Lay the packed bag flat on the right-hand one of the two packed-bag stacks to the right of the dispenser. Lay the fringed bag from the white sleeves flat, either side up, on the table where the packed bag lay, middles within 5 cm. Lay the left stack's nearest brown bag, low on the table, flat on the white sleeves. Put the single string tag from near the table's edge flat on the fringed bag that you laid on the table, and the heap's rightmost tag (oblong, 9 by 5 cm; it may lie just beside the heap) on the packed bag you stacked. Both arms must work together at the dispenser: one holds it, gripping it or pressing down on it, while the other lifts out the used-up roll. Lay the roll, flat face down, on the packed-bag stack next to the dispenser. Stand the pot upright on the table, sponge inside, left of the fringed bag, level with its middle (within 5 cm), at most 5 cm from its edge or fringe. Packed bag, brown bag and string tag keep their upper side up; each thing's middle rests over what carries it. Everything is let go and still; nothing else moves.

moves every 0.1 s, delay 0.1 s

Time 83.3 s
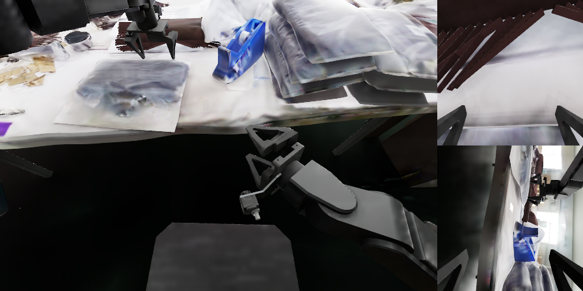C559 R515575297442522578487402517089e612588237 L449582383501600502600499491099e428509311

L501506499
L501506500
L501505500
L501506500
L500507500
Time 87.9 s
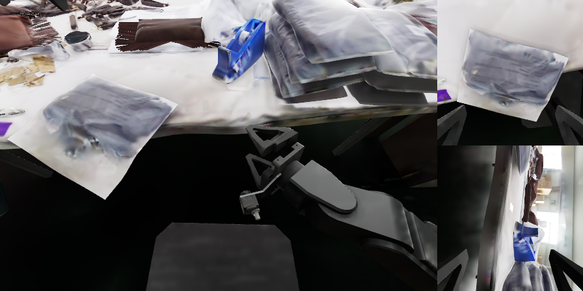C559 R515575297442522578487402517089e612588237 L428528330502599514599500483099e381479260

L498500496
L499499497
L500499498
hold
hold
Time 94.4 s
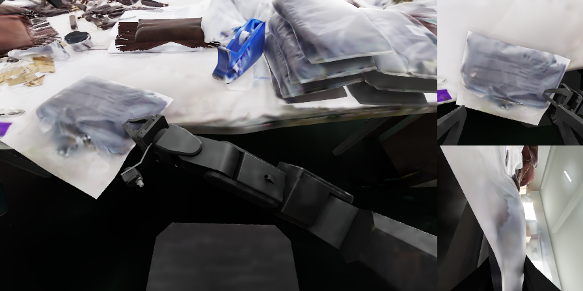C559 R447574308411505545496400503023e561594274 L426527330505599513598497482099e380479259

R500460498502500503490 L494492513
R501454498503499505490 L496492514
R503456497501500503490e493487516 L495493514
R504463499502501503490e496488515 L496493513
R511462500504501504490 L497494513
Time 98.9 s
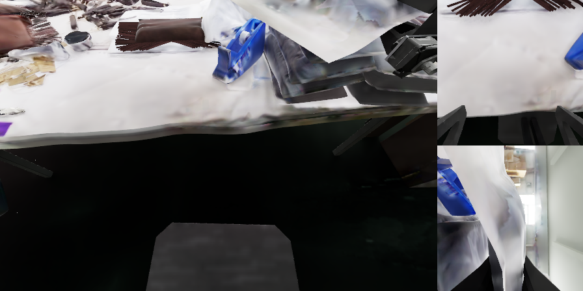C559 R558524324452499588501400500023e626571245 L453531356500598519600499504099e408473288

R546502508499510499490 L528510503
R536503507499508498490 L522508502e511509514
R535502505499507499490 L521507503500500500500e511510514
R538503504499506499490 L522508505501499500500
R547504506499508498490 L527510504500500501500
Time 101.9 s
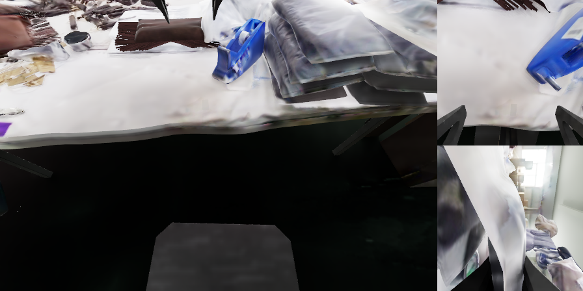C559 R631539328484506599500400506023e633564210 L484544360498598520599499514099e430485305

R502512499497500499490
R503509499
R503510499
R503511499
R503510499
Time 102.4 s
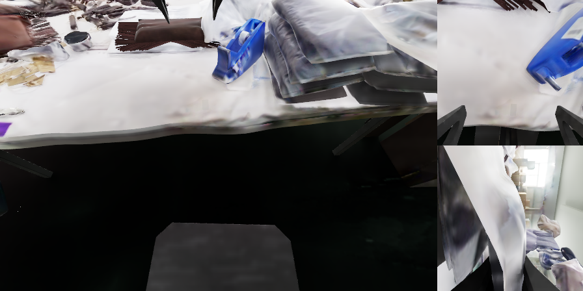C559 R631542328484507599499400507023e633564209 L484544360498598520599499514099e430485305

R503506499
R504503499
R503503499
R503503499
R503503499
R502502499
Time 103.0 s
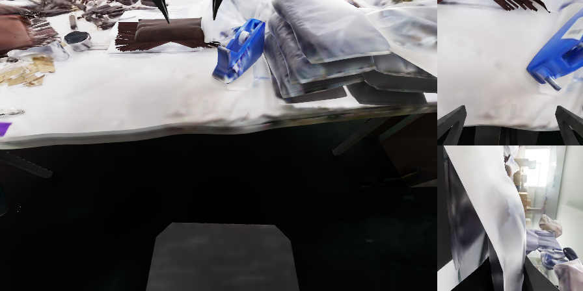C559 R631544328485508598499400508023e632565208 L484544360498598520599499514099e430485305

R502500500
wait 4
R499502499
R496504499
R495504499
R493506499
R491508499
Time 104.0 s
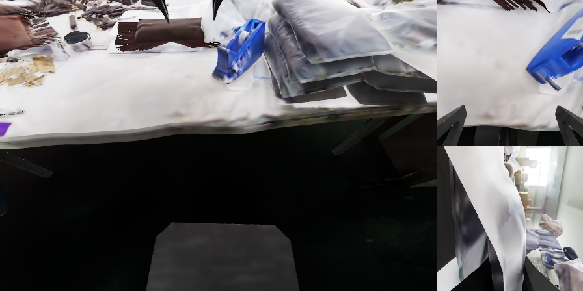C559 R631545328485508599499400508023e632565208 L484544360498598520599499514099e430485305

R490509499
R491510499
R492512499
R492513500
R493514500
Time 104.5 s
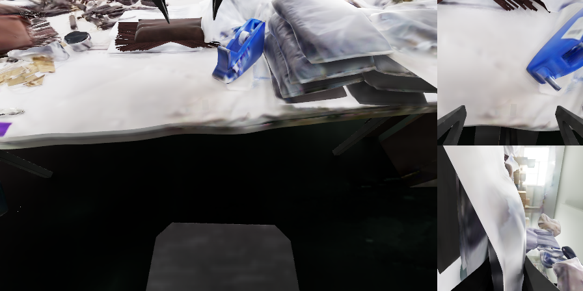C559 R631546327486506599498400506023e631567207 L484544360498598520599499514099e430485305

R494515500497499500490
R495516500497499501490
R495517500497499501490
R495520500497499501490
R495520500496499501490
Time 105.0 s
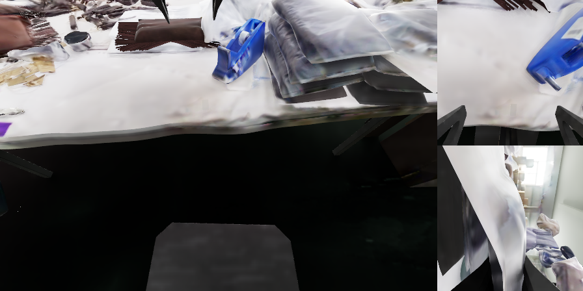C559 R630547327486505599497400504023e630568207 L484544360498598520599499514099e430485305

R500500500500500500490
R500500500
hold
R499503500
R498504500499500500514
R499506500499500500512
R498504500499500500528
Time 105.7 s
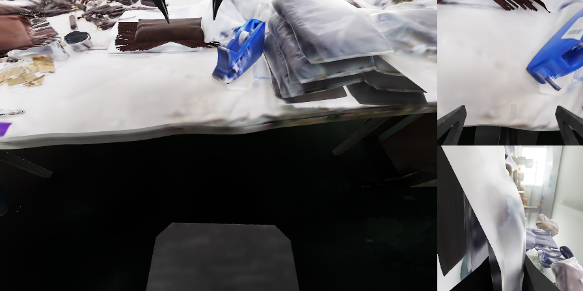C559 R630548327487505599497400504032e630568207 L484544360498598520599499514099e430485305

R498502500499499501519
R499499498500499501529
R500498496500500501520
R501499491500500501526
R500500487500499501516
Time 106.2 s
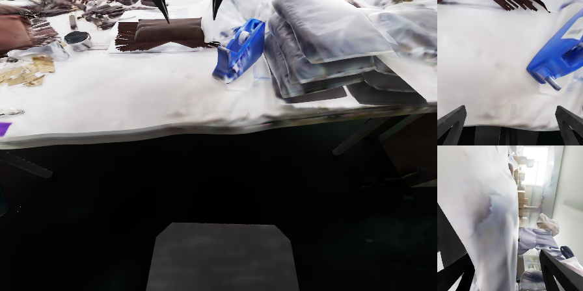C559 R632548326487505599497400505076e629568204 L484544360498598520599499514099e430485305

R500500477500499501509
R501500469
R502500465
R502500465
R499493466
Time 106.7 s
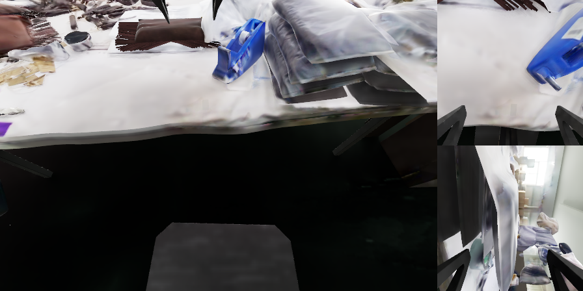C559 R634548312486506599496400505084e626569194 L484544360498598520599499514099e430485305

R497487467
R487467477
R480452485
R469444493502498498500
R463441499503498496500
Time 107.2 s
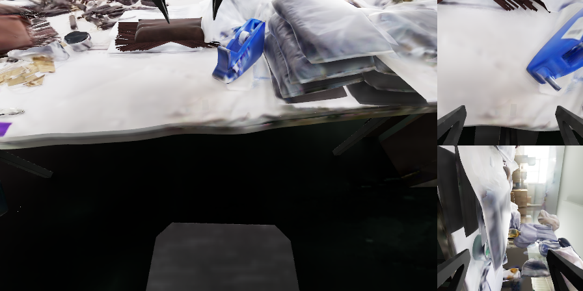C559 R629535301488508599502400509084e624567188 L484544360498598520599499514099e430485305

R459455505502496500500e519484522
R460470509501496504500e517485522
R463482511498497505500
R473490508499496502500
R473493509499496501500
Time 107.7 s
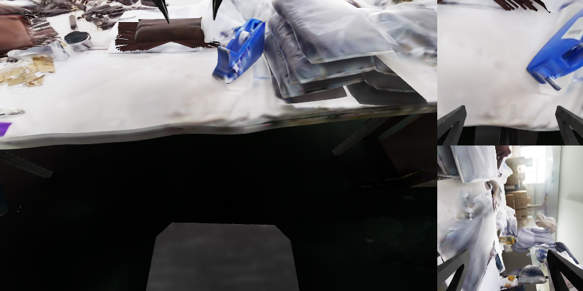C559 R614522305485507599509401508084e632560196 L484544360498598520599499514099e430485305

R469495513498498506500
R458492516498495505500
R470495510498495501500
R471497509498495502500
R467495512498497506500
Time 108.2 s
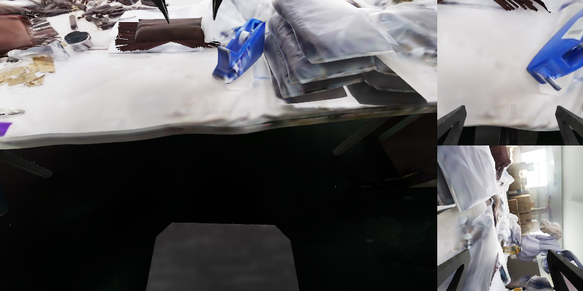C559 R602519312483507598519402510084e638551205 L484544360498598520599499514099e430485305

R457495514496495505500
R469496507497495502500
R471499507498496501500
R469496512498498506500
R458499513495495504500
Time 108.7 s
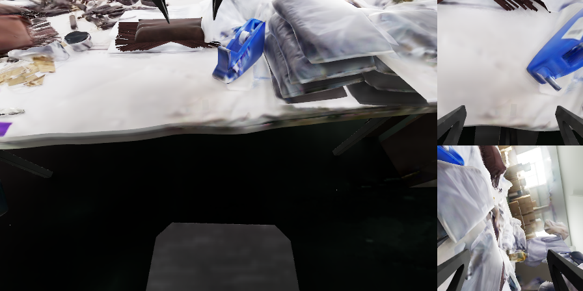C559 R588516319479507597531406513084e643539214 L484544360498598520599499514099e431485305

R471499506497496500500e507452519
R473504505495496500500e501489527
R468498511497497509500
R460494515497496509500
R467496510499495507500
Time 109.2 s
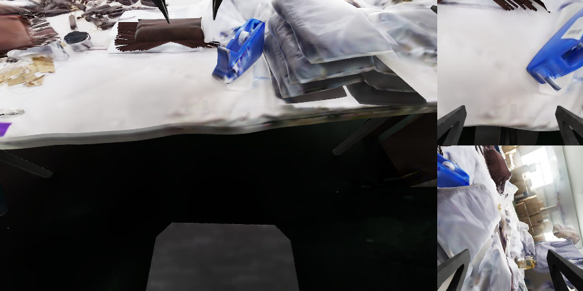C559 R574514325475510596536408518084e644530230 L484544360498598520599499514099e430485305

R473496510499496507500
R476498512496499505500
R467492513498496508500
R472496510498496506500
R486499506498498503500
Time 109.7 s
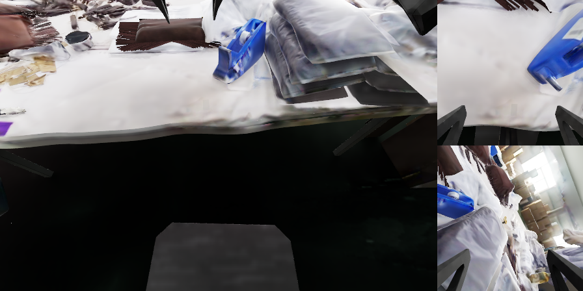C559 R561512330471509595544413522084e637543250 L484544360498598520599499514099e430485305

R488498505499498503500
R488499506498499503500
R485498506499498503500
R487497504
R491499504499499501500
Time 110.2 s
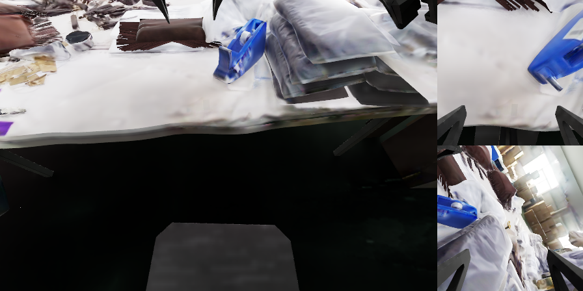C559 R557512332469509595547415524084e633546258 L484544360498598520599499514099e430485305

R491498504499499502500
R491498504e490506514
R490498504499499502500
R492496503
R497496502
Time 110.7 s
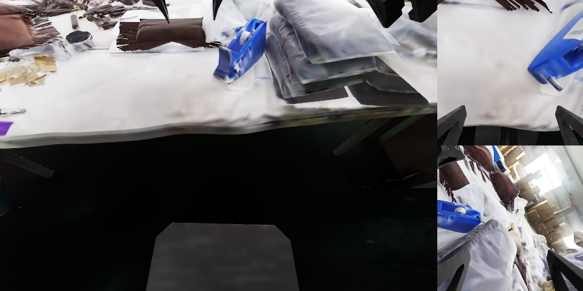C559 R553512334468510594549417526084e631548263 L484544360498598520599499514099e430485305

R499497501
R499498501
R499498501
R499498501
hold
hold
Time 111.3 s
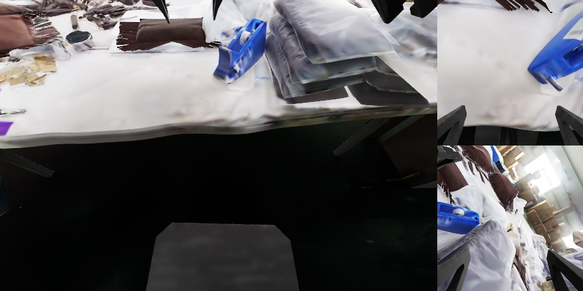C559 R553511334468510594549417525084e631547263 L484544360498598520599499514099e430485305

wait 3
Re507487496
Re513474492
R503502499e517465488
R505501498e517462487
R499501498e514461489
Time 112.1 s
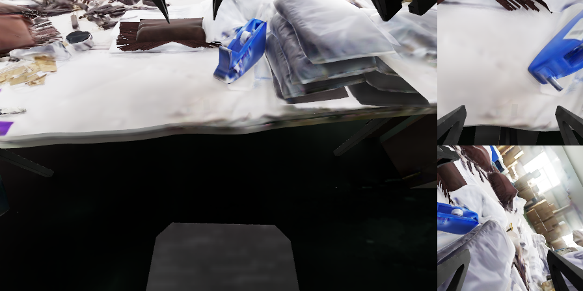C559 R553511335469510595550417525084e634538262 L484544360498598520599499514099e431485305

R499501498e512457489
R503501499e512454488
R505502499e510453487
R505501500e507452488
R503500500e504451490
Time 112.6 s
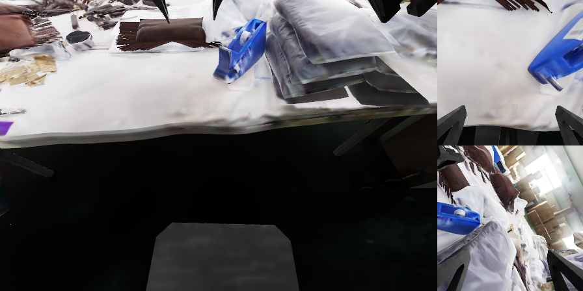C559 R552511334467510594548416526084e637523259 L484544360498598520599499514099e431485305

R504501501e502448490
R506501501e500442489
R506500501e498440489
R507500501
R509500501
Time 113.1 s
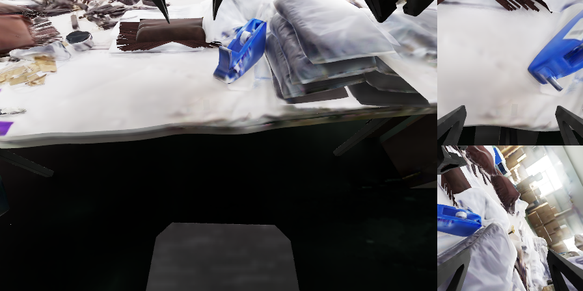C559 R550511334466511594547416527084e638511258 L484544360498598520599499514099e431485305

R510499501500503502500e499464490
R508500501e499465491
R509499500
R510500501
R511499501501503502500e501486491
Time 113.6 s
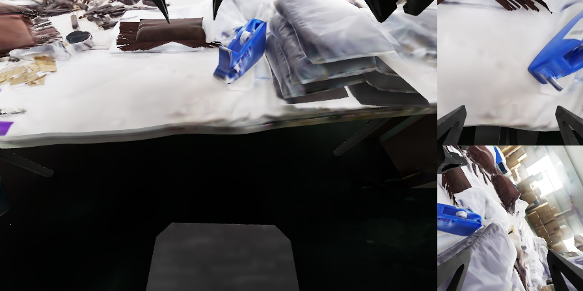C559 R551511334467511594548416526084e637505257 L484544360498598520599499514099e431485305

R507499501e500486494
R504500500
hold
hold
R501498500
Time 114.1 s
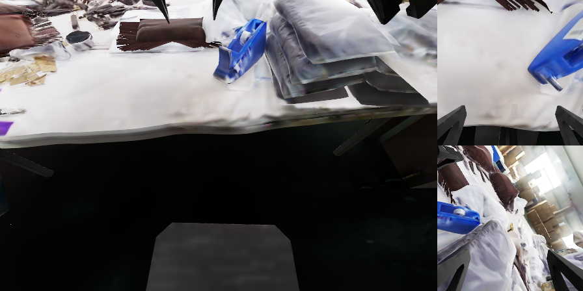C559 R553511334469510594549416525084e637503256 L484544360498598520599499514099e431485305

hold
hold
B505502499
B509505499
B513507498
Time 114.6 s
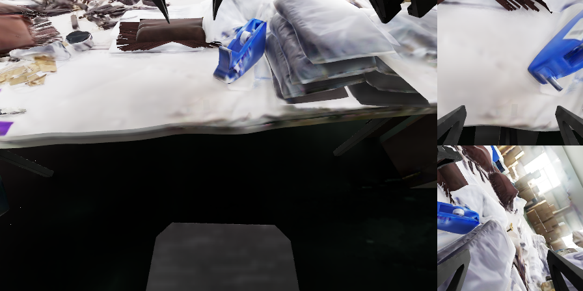C559 R553511335469510594549416525084e637503256 L484544361498598520599499514099e430485306

B516510498
B517511498
B517512497
B517512497
B517512497
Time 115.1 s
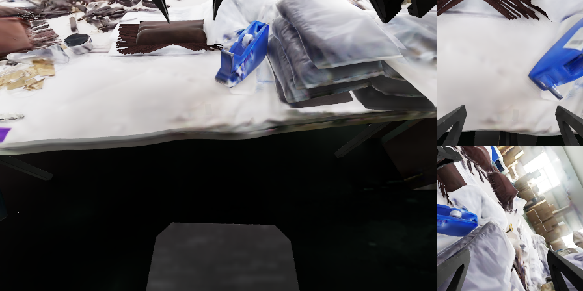C559 R553514340468510594549416525084e638505262 L484547366498598520599499514099e431487311

B517512497
B517512498
B517512498
B517512497
B517512497
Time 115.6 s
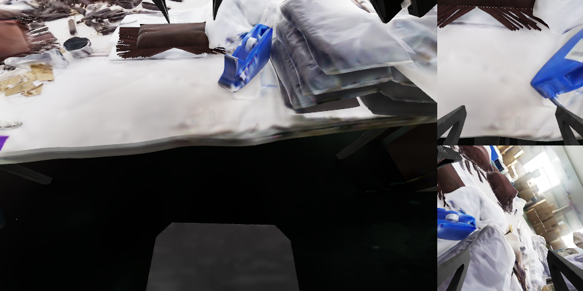C559 R555509335470510595549416524084e638500255 L487542363498598520599499512099e432482309

B517512497
B517512497
B516512498
B516512498
B516512497
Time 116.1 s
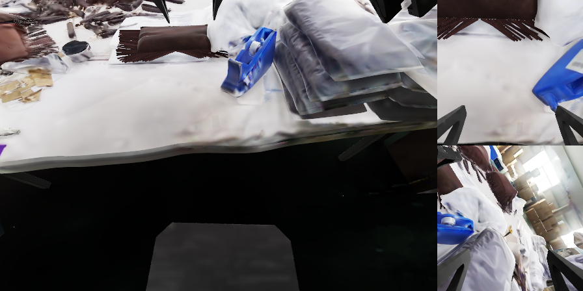C559 R555511336469510595549416525084e639503256 L486544362498598520599499513099e432485308

B517512497
B517512497
B517512497
B517512498
B517512498
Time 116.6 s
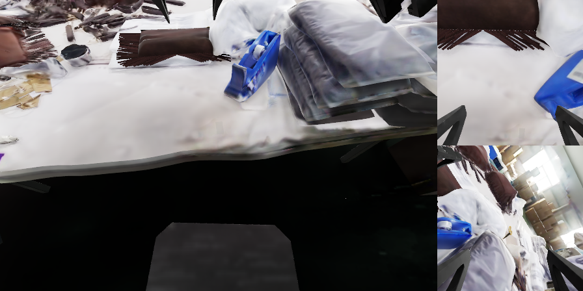C559 R552510336468510594549416525084e638501258 L484543361498598520599499515099e431483306

B517512497
B517512497
B517512497
B517512497
B517512498
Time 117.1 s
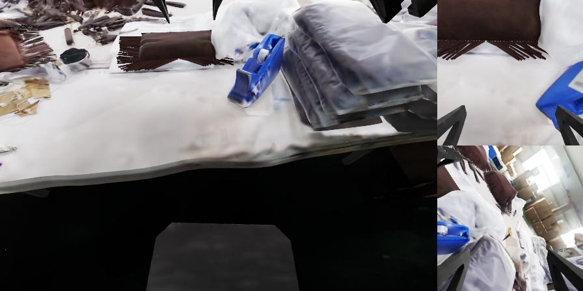C559 R552511337468510594549416525084e637502258 L483544363498598520599499514099e430484308

B516512498
B516512497
B516512497
B517512497
B517512497
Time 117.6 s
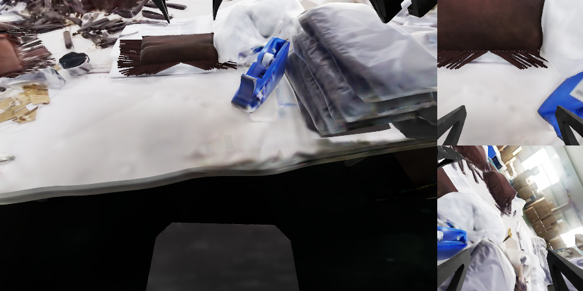C559 R555508338469510595549416525084e639500259 L486541364498598520599499514099e432482309

B517512498
B517512498
B517512497
B517512497
B517512497
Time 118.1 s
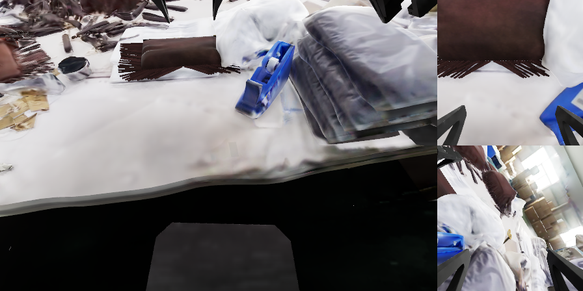C559 R557512334467510594549416526084e643504256 L488546359498598520599499515099e435486303

B516512497
B516512497
B516512498
B517512498
B517512498
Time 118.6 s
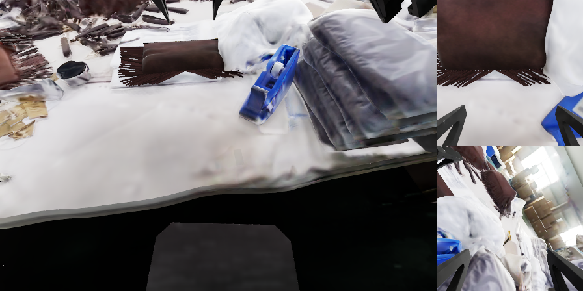C559 R554511335469510594549416525084e638502257 L485544361498598520599499514099e432484306

B517512497
B517512497
B517512497
B517512497
B517512497
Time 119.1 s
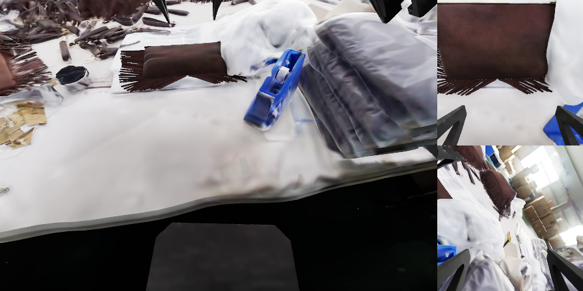C559 R557508334468510594549416525084e642499256 L488541360498598520599499514099e435481304

B516512497
B516512498
B516512498
B517512498
B517512497
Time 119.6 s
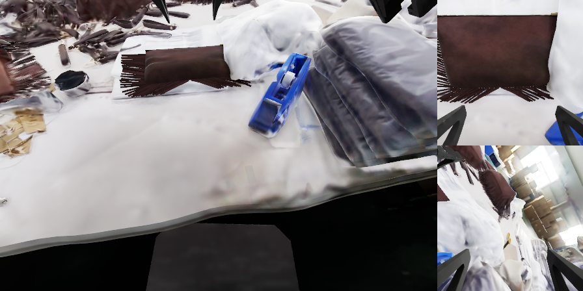C559 R552510335468510594549416525084e637502257 L483544360498598520599499515099e430484305

B517512497
B517512497
B517512497
B517512497
B517512498
